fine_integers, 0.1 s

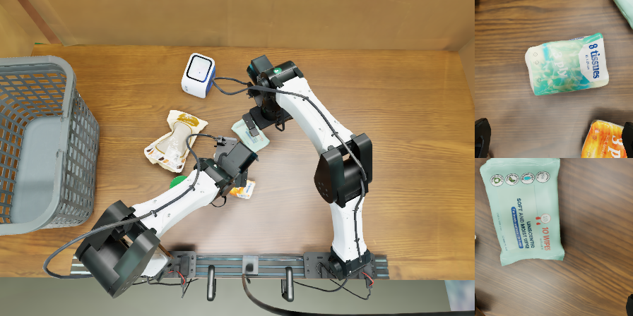R 393 -48 114, 2 0 -100, 45 -89 1, 97. L 267 81 78, 43 4 -90, -5 -100 -6, 91. Camera 11 48 914, 33 -1 -94, 1 -100 1
39350,-4786,11429,30536,7323,392,9660,26695,8086,7754,-30156,995,-6718,9140

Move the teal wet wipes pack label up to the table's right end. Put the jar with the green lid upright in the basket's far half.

40250,-2078,9756,30236,8243,-219,9720,24853,11376,12381,-30276,5495,-6149,9128
